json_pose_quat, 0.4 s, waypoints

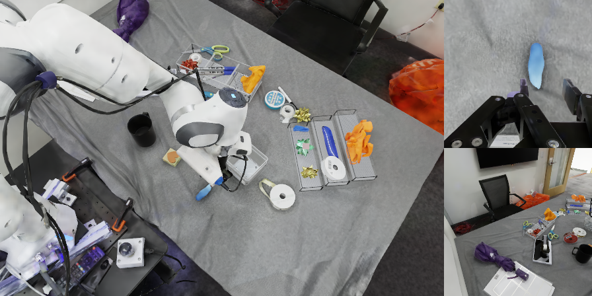R 405 -258 90, -29 2 -96, 8 100 0, 44. Camera 166 -514 985, 35 29 -89, 64 -77 0
{"arm": {"position": [0.405, -0.258, 0.090], "rotation": [0.146, -0.040, -0.989, -0.005], "gripper": 0.044}}

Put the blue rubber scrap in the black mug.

{"arm": {"position": [0.401, -0.260, 0.042], "rotation": [0.137, -0.036, -0.990, -0.005]}}
